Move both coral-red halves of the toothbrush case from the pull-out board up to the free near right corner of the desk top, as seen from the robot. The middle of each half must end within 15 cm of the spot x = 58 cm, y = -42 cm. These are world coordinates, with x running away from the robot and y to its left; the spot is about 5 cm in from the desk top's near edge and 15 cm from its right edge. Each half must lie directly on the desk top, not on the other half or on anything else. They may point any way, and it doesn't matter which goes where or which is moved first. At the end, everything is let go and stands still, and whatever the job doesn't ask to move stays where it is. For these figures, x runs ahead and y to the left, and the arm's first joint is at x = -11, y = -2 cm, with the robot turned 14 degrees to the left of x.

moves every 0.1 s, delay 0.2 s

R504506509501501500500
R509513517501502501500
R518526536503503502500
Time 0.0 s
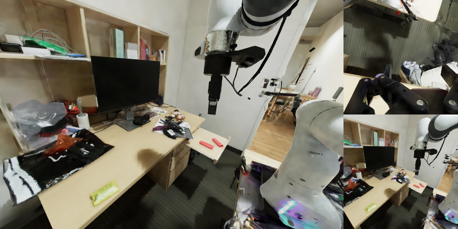C526 R536542337505597477469480407088e645457311

R526537552505505503500
R533545563506505504500
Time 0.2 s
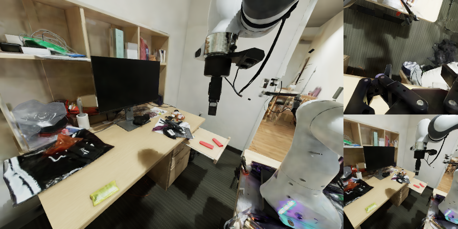C526 R537544339505597477468480408088e645457311

R537549567506505505500
R538550568506505506500
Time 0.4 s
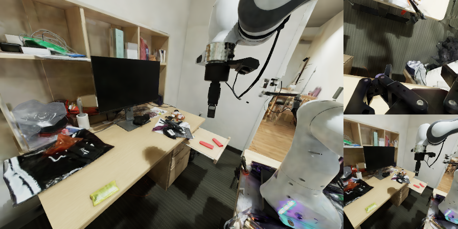C526 R540549346504598479465481408088e645457311

R538550567507505506500
R537550567507505505500
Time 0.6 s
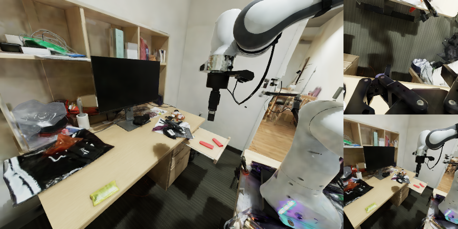C526 R545557356501598481462483409088e644457310

R537550568507505504500
R536551569507505503495
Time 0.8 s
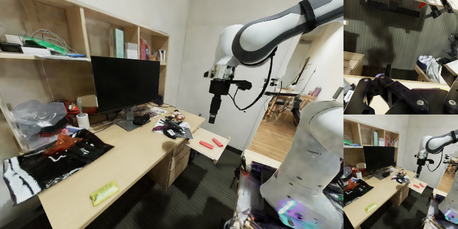C526 R551564366498599484459484410088e644456310

R536552570507504503495
R536553571507504502494
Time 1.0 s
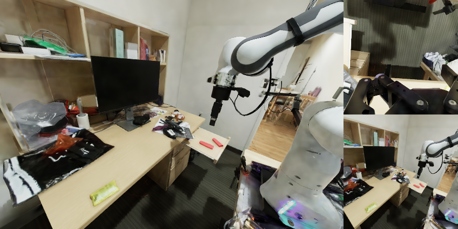C526 R556571376495599487457486411087e641456311

R537554571507504502500
R537555572506504501495
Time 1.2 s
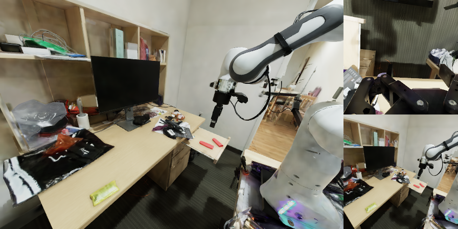C526 R562578386492599491454488412083e637454315

R537556573506504501500
R535556574506505500494
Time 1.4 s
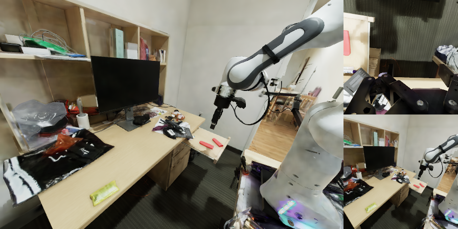C526 R567585395490599494452490413081e631453321

R534557577507505500500
R531561577507504499495
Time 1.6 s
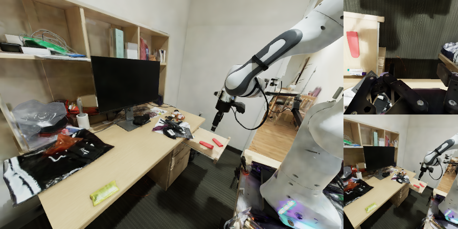C526 R573593404487599497449491414077e624452329

R530564577508503498500
R528570576508503497500
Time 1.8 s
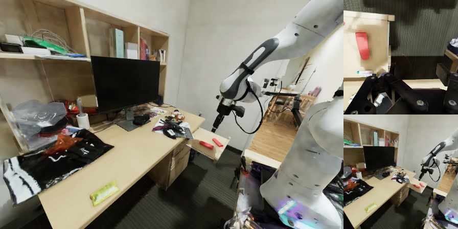C526 R578600413484599500446491417075e615453337

R527576573508503497500
R521581565505502497500
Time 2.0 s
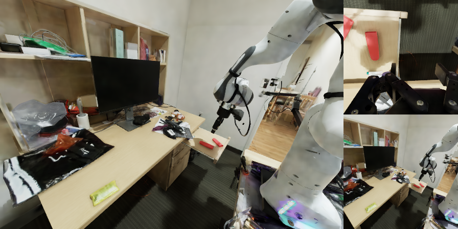C526 R582608422483599504443494418072e604457347

R516583557503501498500
R508572545
